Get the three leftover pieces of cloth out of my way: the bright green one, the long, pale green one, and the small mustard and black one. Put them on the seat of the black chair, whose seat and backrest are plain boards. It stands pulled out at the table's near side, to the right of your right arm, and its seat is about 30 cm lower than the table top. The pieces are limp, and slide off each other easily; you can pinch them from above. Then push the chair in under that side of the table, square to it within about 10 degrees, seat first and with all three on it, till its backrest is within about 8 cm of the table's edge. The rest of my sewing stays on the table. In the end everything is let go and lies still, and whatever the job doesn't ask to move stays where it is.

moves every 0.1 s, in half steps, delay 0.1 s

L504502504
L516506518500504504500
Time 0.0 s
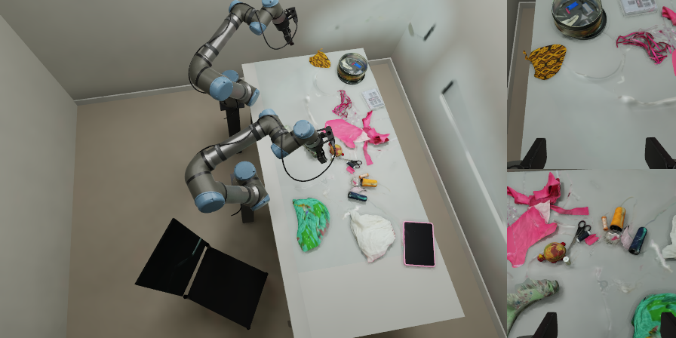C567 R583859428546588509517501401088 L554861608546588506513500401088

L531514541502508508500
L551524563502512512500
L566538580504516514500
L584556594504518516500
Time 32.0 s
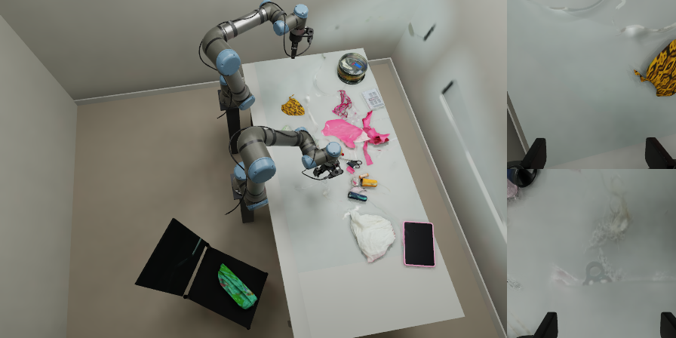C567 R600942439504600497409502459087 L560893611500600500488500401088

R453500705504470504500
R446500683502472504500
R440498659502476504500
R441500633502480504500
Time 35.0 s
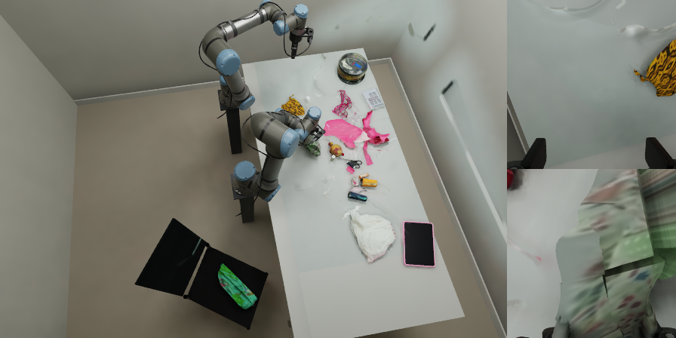C567 R581959498500600500427500431057 L560893611500600500488500401088

R500500500500500500460
R500500500500500500460
hold
hold
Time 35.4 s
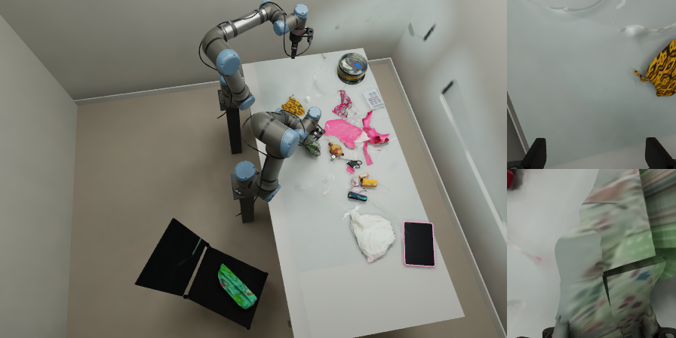C567 R581959498500600500427500431057 L560893611500600500488500401088

hold
hold
R500476500
R500450500
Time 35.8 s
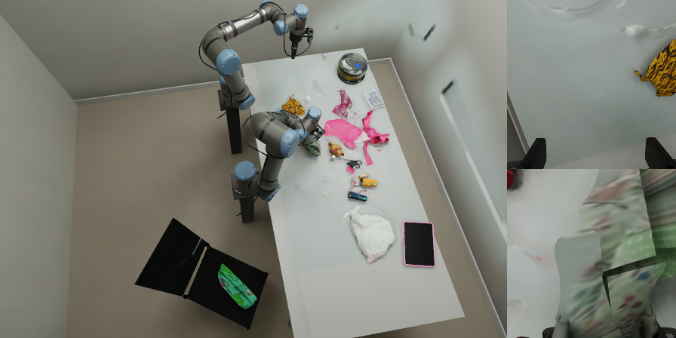C567 R581958498500600500427500431056 L560893611500600500488500401088

R506412492
R510394482
R521388464
R525392455
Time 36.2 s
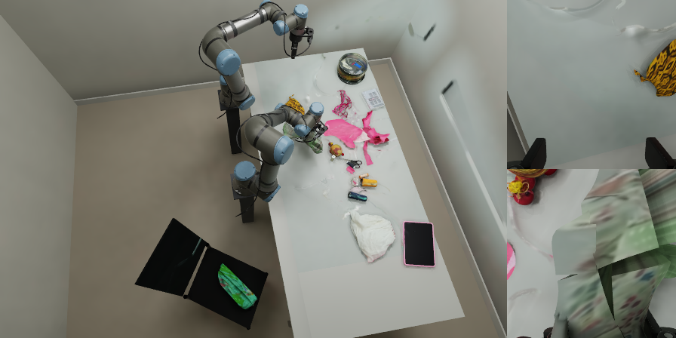C567 R582943496500600500427500431055 L560893611500600500488500401088

R531398443
R533400439
R521438460
R508474484
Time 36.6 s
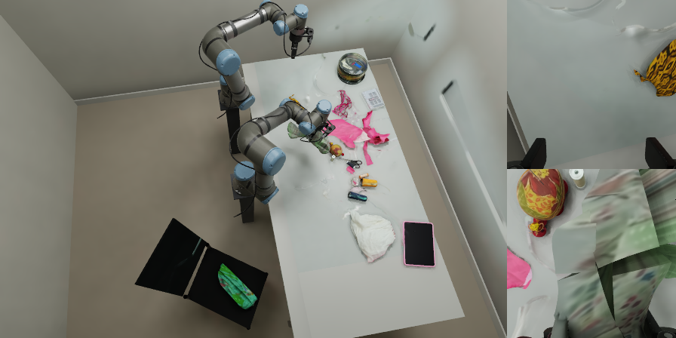C567 R587925486500600500427500431055 L560893611500600500488500401088

hold
hold
hold
hold
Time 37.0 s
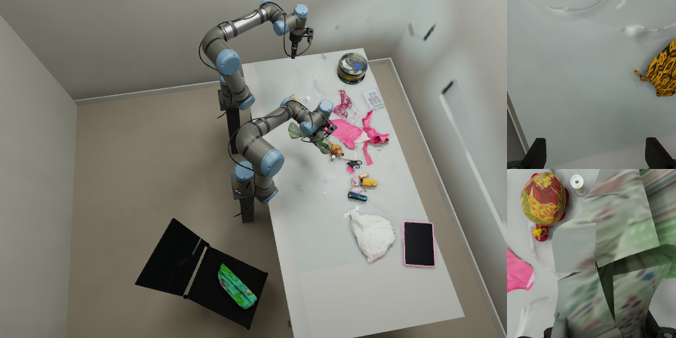C567 R588924485500600500427501431055 L560893611500600500488500401088

R504498492
R515496470
R530494437500504500490
R540492401500506500490
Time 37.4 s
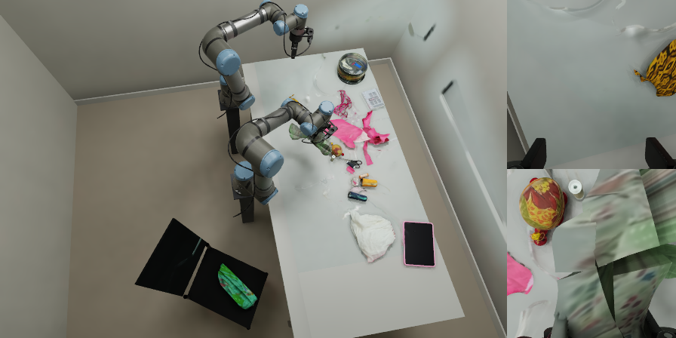C567 R589923482500600500427500432055 L560893611500600500488500401088

R547490369498508500490
R546488339498510500490
R538486313498512500490
R527482291500512500490
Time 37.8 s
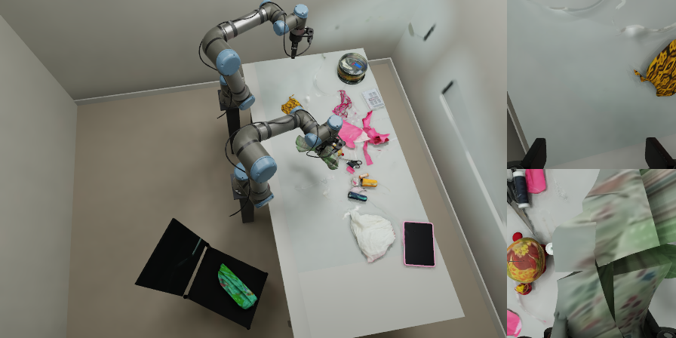C567 R597922457500600499423500436055 L560893611500600500488500401088

R509484274500512500490
R488484264500514500490
R462482261500514500490
R438482264500514500490
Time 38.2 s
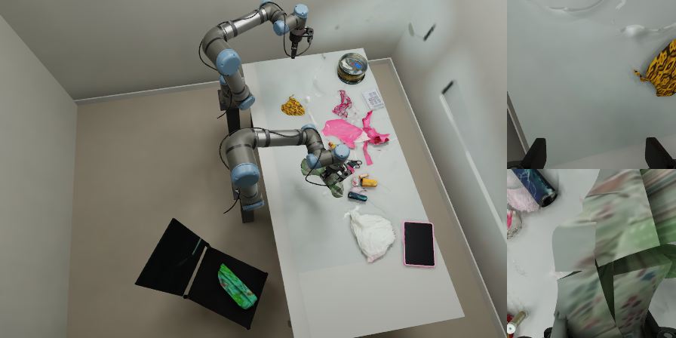C567 R598919415500600499418500443055 L560893611500600500488500401088

R413484274500514500490
R395486289500514500490
R381486309500514500490
R372486331500514500490
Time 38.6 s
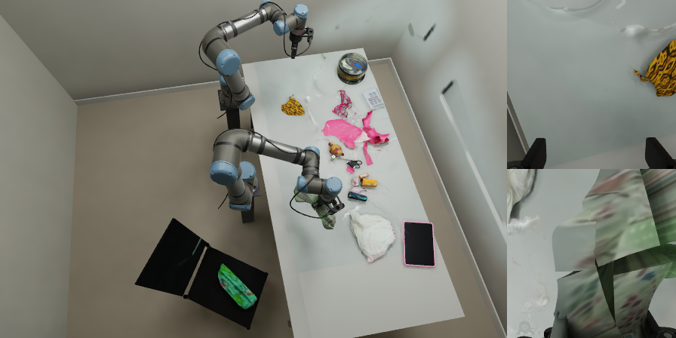C567 R582916374500600499413500450055 L560893611500600500488500401088

R369486357500512500490
R375488381502510502490
R386490407502508500490
R404492430500508500490
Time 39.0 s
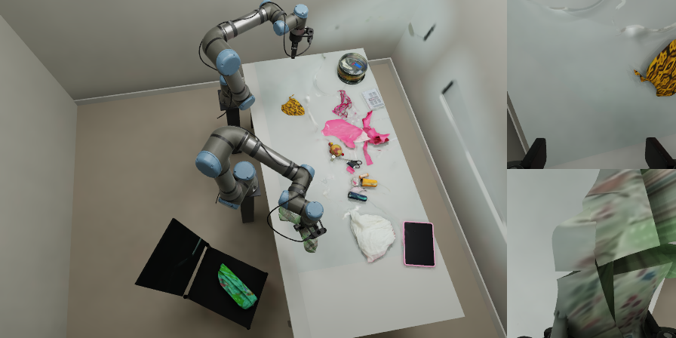C567 R559913348500600500410500457054 L560893611500600500488500401088

R425492452500506500490
R455496471
R480498488
R498498496
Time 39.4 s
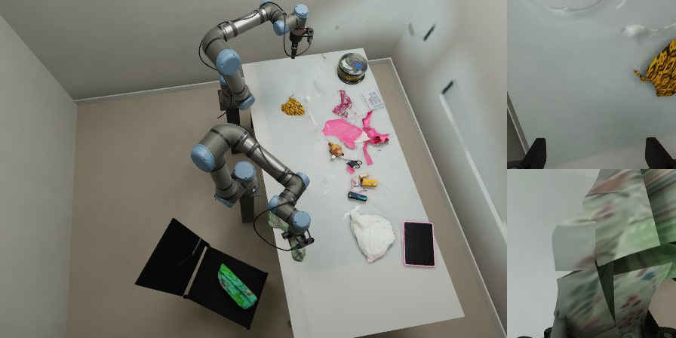C567 R546912340500600500408500460054 L560893611500600500488500401088

R500500500
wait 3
R494500492
R477502467500502500490
R452504435500506500490
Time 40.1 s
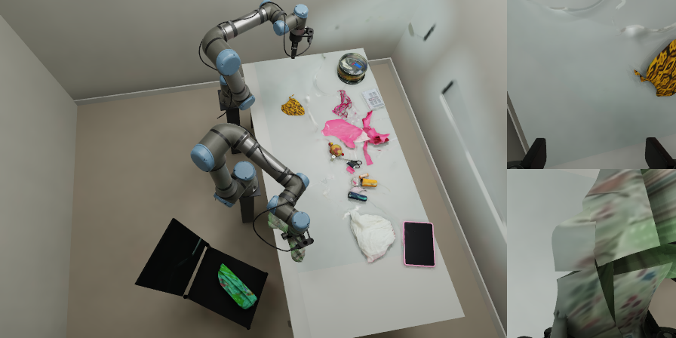C567 R545913339500600500408500460054 L560893611500600500488500401088

R420506402498508500490
R387510381498510500490
R353514366500510500490
R321518366500512500490
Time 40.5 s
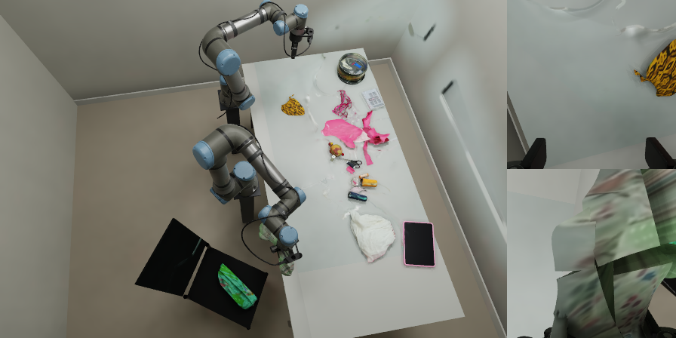C567 R529914321500600500406500465054 L560893611500600500488500401088

R295522373500512500490
R274526393500514500490
R264530412500514500490
R263530438500512500490
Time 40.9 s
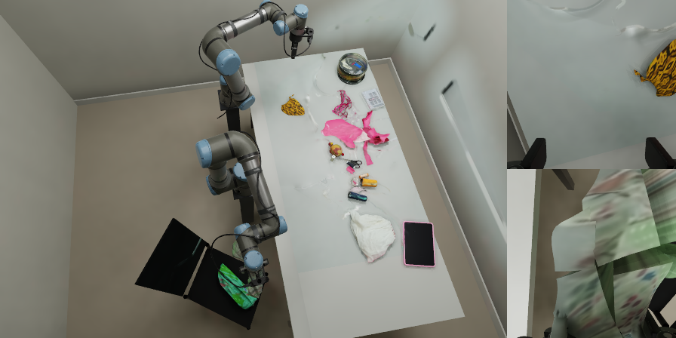C567 R491918299500600500404500473054 L560893611500600500488500401088

R279530461500510500490
R306526481500508500490
R350522494500508500490
R406514500
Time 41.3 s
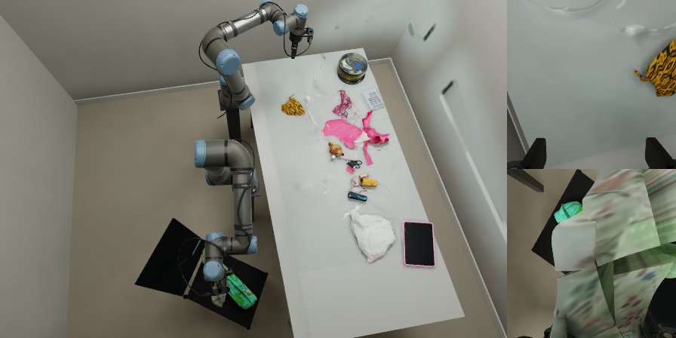C567 R452923292500600500402500479054 L560893611500600500488500401088

R460506499
R490500498
hold
hold
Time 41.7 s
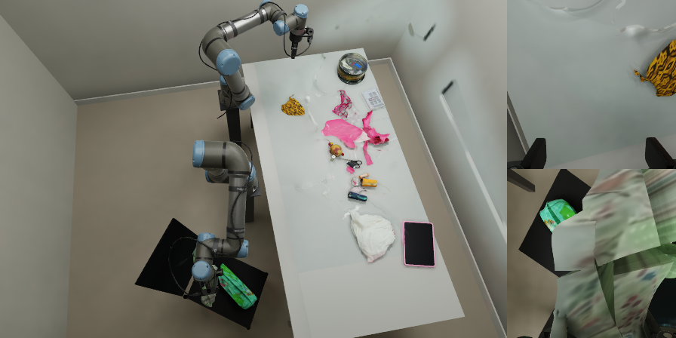C567 R444925292500600500402500481054 L560893611500600500488500401088

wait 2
R498512496
R492546484
R485594470500502500490
R477644463500504500490
R471680465500506500490
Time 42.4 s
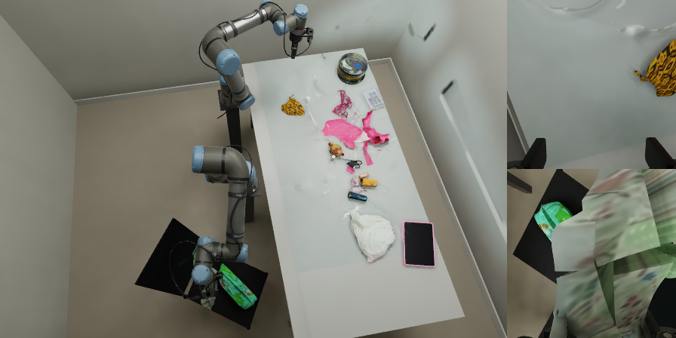C567 R442935288500600500402500481054 L560893611500600500488500401088

R467706473500506500490
R466720489502506500490
R468724509502506500490
R471716527502506500490
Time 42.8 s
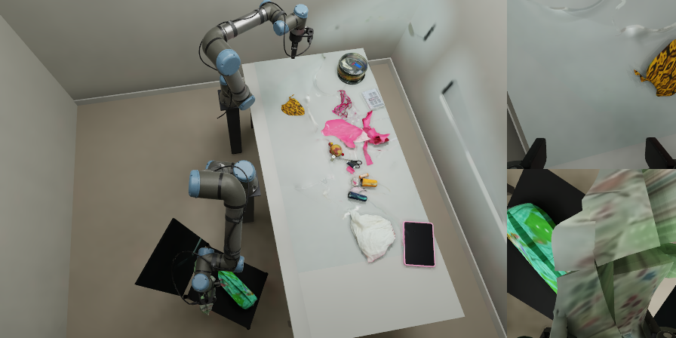C567 R436973284500600500401500485054 L560893611500600500488500401088

R475694539500506500490
R481664546
R487624544500504500490
R491578534
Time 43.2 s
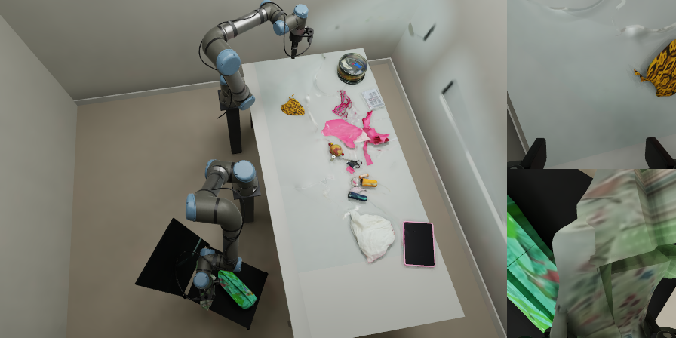C567 R432999290500600500401500488054 L560893611500600500488500401088

R496534516
R498510504
R500502502
hold
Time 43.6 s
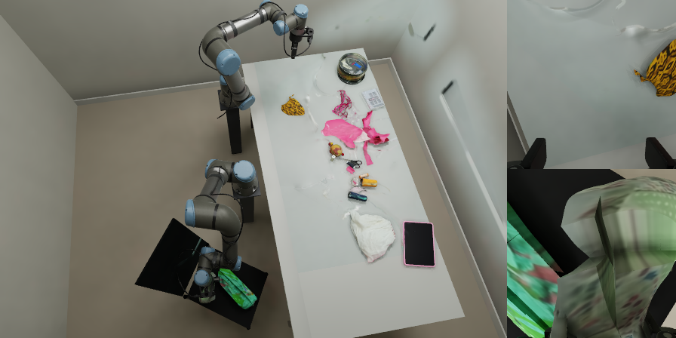C567 R432999293500600500401500489054 L560893611500600500488500401088

hold
hold
hold
hold
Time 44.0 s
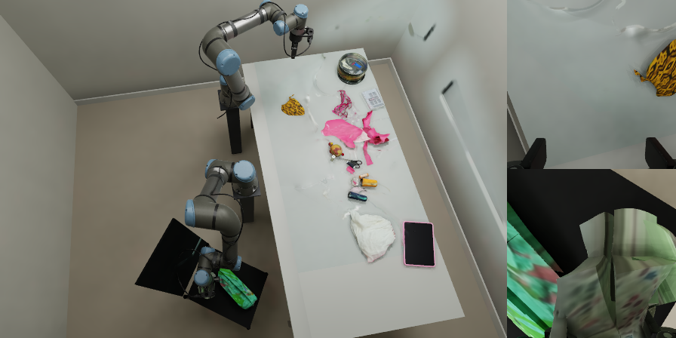C567 R432999293500600500401500489054 L560893611500600500488500401088

R500512500
R500524500
R500532500
R500532498
R500532498
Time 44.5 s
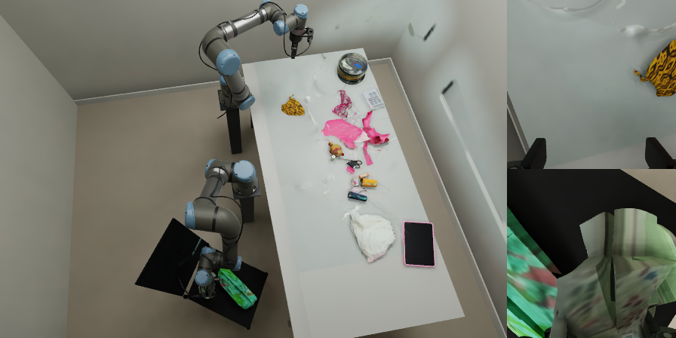C567 R432999293500600500401500489054 L560893611500600500488500401088

R500530498
R498530500
R498530500
R500532498
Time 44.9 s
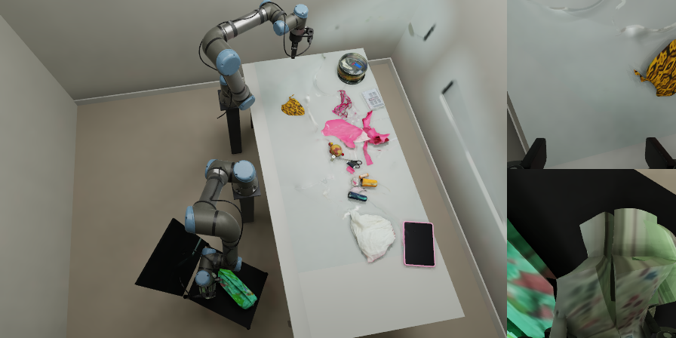C567 R432999293500600500401500489054 L560893611500600500488500401088

R500532498
R500534500
R500530500
R498518500500500500534
